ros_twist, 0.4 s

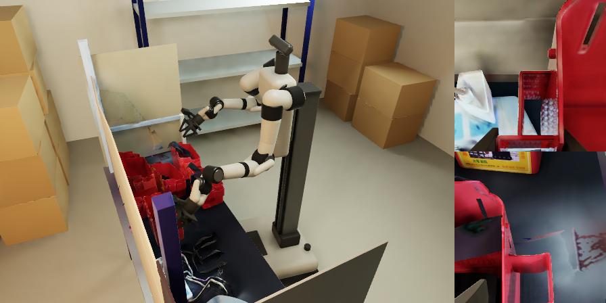R 458 -256 175, 82 14 -56, 17 -99 -1, 63. L 605 410 181, 76 13 -64, 17 -99 1, 31. Base. Camera 627 1319 1124, -21 -80 -56, -97 26 0

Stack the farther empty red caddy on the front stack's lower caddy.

right_twist: {linear: {x: 0.017, y: -0.004, z: 0.022}, angular: {x: -0.02, y: -0.02, z: -0.01}}
right_gripper: {position: 0.064}
left_twist: {linear: {x: -0.074, y: -0.014, z: 0.087}, angular: {x: 0.01, y: 0.01, z: -0.02}}
left_gripper: {position: 0.000}
cmd_vel: {linear: {x: 0.000, y: 0.000}, angular: {z: 0.000}}
